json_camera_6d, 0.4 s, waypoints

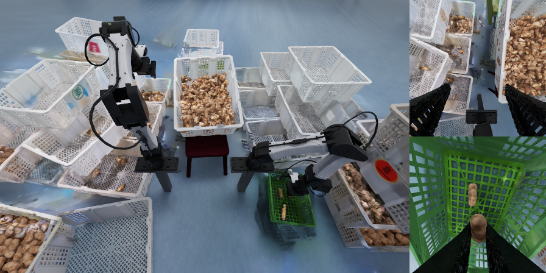R 487 324 952, -4 60 80, 100 2 3, 23. L -272 -270 750, 1 19 98, 100 -2 -1, 94. Camera 1039, 1 -62 -78
{"right": {"position": [0.487, 0.324, 0.952], "rotation": [-0.002, -0.800, 0.601, 0.999, 0.020, 0.029], "gripper": 0.023}, "left": {"position": [-0.272, -0.270, 0.750], "rotation": [-0.019, -0.982, 0.190, 1.000, -0.021, -0.006], "gripper": 0.094}}

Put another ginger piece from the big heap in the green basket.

{"right": {"position": [0.493, 0.356, 0.971], "rotation": [-0.026, -0.780, 0.626, 0.999, -0.006, 0.034], "gripper": 0.018}, "left": {"position": [-0.272, -0.270, 0.750], "rotation": [-0.019, -0.982, 0.189, 1.000, -0.021, -0.006], "gripper": 0.094}}
